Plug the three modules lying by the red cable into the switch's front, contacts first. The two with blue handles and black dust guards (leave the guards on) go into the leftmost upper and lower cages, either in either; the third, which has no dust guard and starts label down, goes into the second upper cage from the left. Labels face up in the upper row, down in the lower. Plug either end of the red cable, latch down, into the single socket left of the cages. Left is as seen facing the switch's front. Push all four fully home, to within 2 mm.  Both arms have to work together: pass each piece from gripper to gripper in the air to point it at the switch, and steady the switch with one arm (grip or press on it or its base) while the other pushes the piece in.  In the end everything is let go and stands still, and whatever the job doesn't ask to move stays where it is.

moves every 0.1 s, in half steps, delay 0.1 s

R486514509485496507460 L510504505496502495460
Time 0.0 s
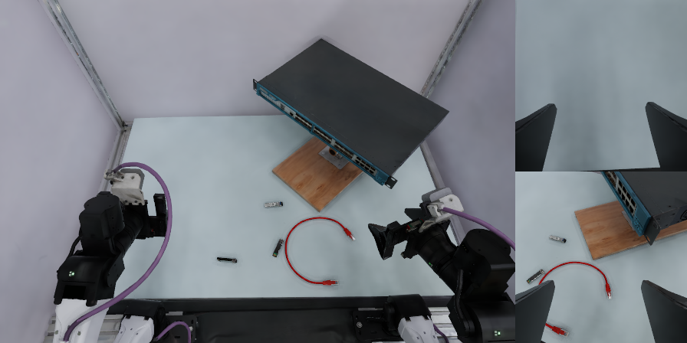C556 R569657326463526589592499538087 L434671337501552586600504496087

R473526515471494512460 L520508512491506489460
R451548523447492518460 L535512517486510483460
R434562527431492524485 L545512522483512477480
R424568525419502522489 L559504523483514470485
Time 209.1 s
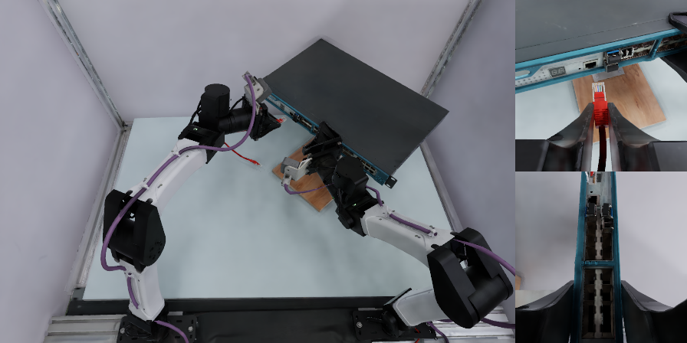C556 R539662392462496593503400497042 L513661399587521544545501411013

R492498499
R492498499
R492500499
R492500499
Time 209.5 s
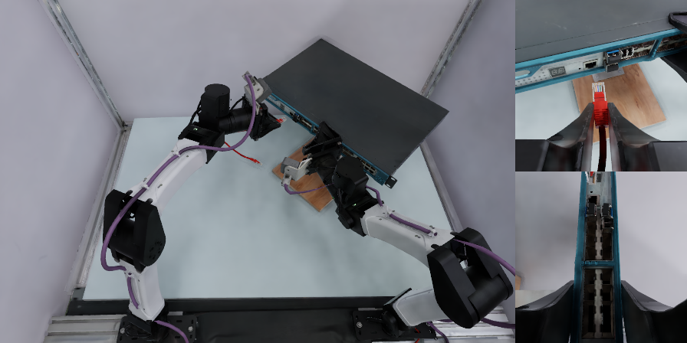C556 R539662392462496593503400497042 L513661399587521544545501411013

R493500498 L504500505
R493498498 L506500508
R492500499 L509500511
R492500499 L509498514498500501490
R492500499 L508498509
R493500498 L505498503
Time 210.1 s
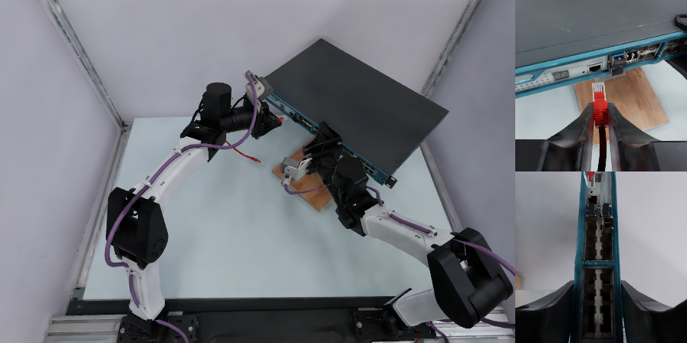C556 R539662392462496593503400497042 L514661401587521544545501411013

R493500498
R492500499 L502502496
R492500499
R492498499
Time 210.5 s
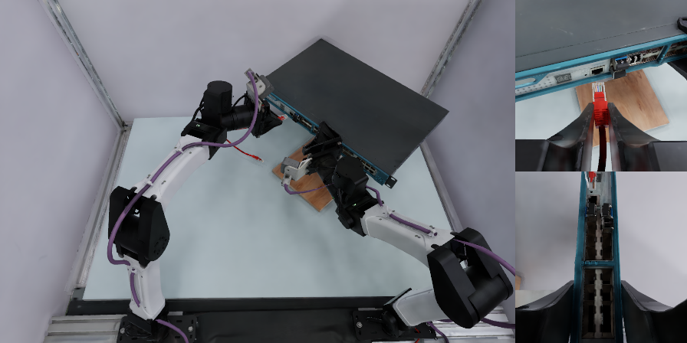C556 R539662392462496593503400497042 L514661401587522544545500411013

R492498499
R492500499
R492500499 L502496499
R492498499 L502496499
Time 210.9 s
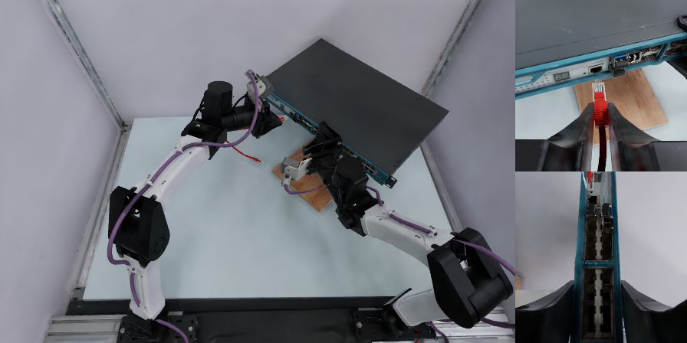C556 R539662392462496593503400497042 L515661401587522544545500411013

R492498499 L500496500
R493500498
R494498500
R494500500
R492500499 L500496500
R490500498 L504496499
R490498498 L506496500
R492498499 L507496499
R492500499 L506500500
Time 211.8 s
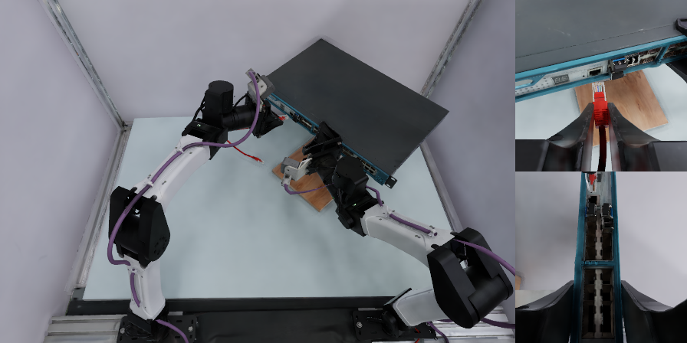C556 R539662392462496593503400497042 L515660401587522544545501411013

R492500499 L503504500
R492500499 L501508502
R492498499 L501506502
R492500499 L501508502
R492500499 L501506502
R492500499 L501506502
R492500499 L501506502
R492500499 L500506500
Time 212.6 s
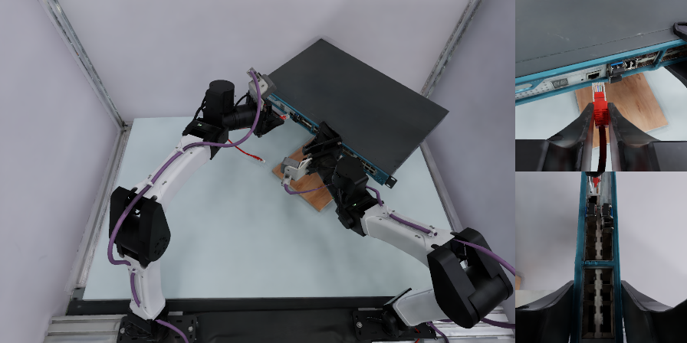C556 R539662392462496593503400497042 L516660401587522544545501411013

R492498499
R492500499
R490500498
R492498499
R492500499
R492498499 L503502503
R492500499 L507502505502500499490
R492498499 L511502509
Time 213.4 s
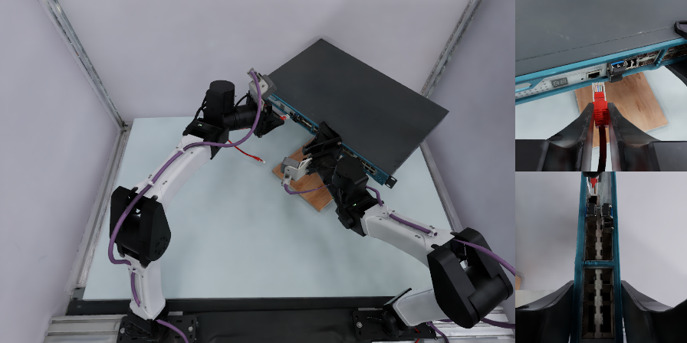C556 R539662392462496593503400497042 L516661401587522544545500411013

R492500499 L513500510
R490498498 L516494513
R490500498 L513488512505500496490
R492500499 L509486511505500496490
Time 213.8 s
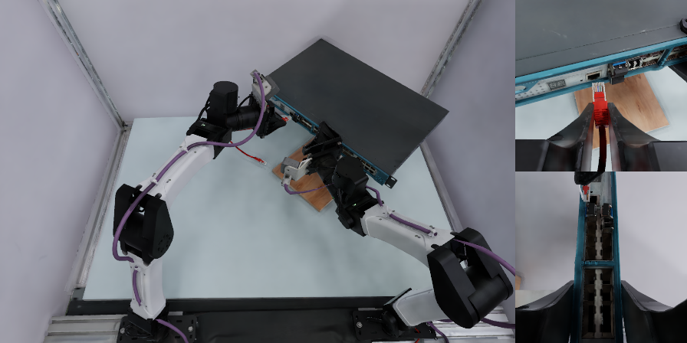C556 R539662392462496593503400497042 L517662402587523544545500411013

R492500499 L505488506
R492500499 L503480510506498495490
R492500499 L503472513510496494490
R492500499 L498466520512492492490
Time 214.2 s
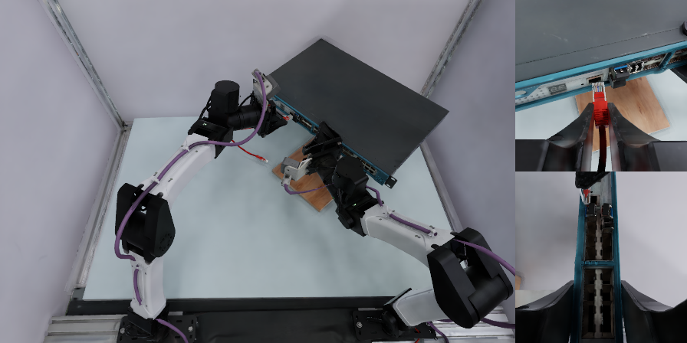C556 R539662392462496593503400497042 L518662403587523544545500411013

R492500499 L498462525515488493490
R492500499 L497468521515486490490
R492498499 L499468517518484487490
R492500499 L499470517523478481490
